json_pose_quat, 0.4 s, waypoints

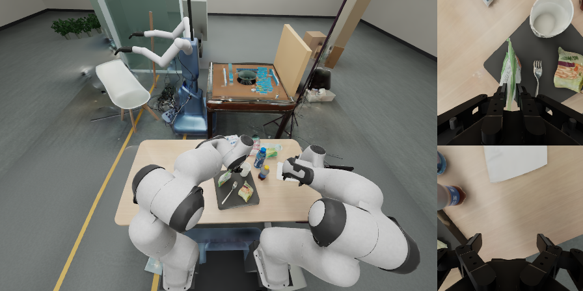R 352 -417 185, 0 0 -100, -43 -90 0, 85. L 427 -37 207, 10 16 -98, -57 -80 -19, 15. Camera -108 70 1106, 63 -3 -78, -2 -100 3
{"right": {"position": [0.352, -0.417, 0.185], "rotation": [0.000, 0.976, -0.220, -0.002], "gripper": 0.085}, "left": {"position": [0.427, -0.037, 0.207], "rotation": [0.091, -0.948, 0.304, -0.025], "gripper": 0.015}}

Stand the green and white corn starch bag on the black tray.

{"right": {"rotation": [0.000, 0.975, -0.220, -0.001]}, "left": {"position": [0.428, -0.037, 0.208], "rotation": [0.090, -0.949, 0.302, -0.027], "gripper": 0.055}}
